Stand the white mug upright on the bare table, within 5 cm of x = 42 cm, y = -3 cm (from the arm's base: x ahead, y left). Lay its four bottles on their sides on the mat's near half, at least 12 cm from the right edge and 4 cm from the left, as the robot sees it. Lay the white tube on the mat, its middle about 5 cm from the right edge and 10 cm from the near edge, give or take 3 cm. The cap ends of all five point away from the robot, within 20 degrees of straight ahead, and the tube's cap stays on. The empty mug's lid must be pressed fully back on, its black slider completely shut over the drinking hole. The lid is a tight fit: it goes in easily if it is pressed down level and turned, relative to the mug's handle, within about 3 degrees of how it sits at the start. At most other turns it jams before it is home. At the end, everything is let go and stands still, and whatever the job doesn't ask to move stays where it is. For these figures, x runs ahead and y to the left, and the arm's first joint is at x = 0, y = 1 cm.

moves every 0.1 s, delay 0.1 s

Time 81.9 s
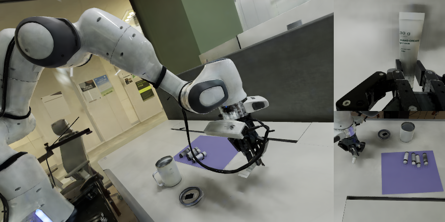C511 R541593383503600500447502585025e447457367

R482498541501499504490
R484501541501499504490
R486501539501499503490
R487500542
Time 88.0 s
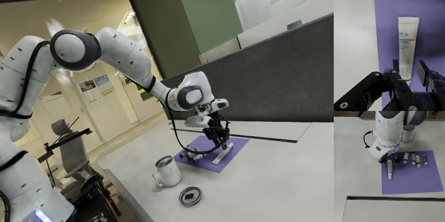C511 R526595425500600500446500584033e443456386

R458473467500520500500
R462482470501519499500
R463490470501520499500
R464495469501522499500
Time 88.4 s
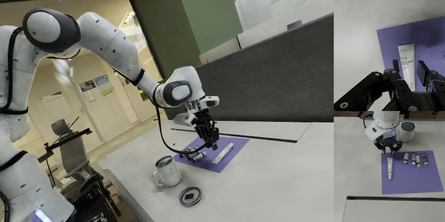C511 R515589416498600500461500592033e438444382

R472497473500519498500
R473499472500520498500
R473499472500522498500
R478499476500520498500
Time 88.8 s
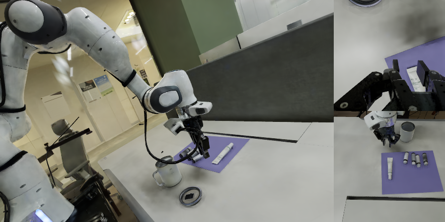C511 R505590407498600500479500598033e434438380

R476499475500521498500
R475499474501522497500
R480499477501519497500
R478499474500520498500
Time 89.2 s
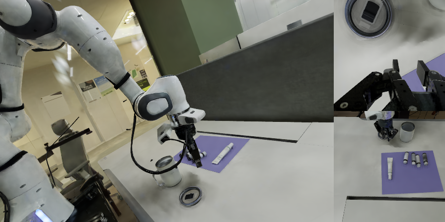C511 R495591399498600500497500600033e431434379

R479498474500521498500
R482498476500520497500
R485498479500518497500
R489498482500516497500
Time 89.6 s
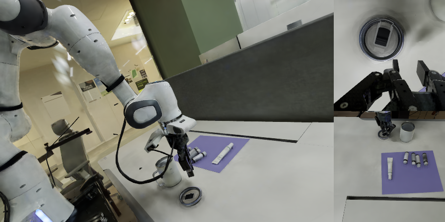C511 R487592391497600500514501599033e429431377

R493497484500514497500
R496497487500512497500
R499497489500510498500
R503497492500509498500
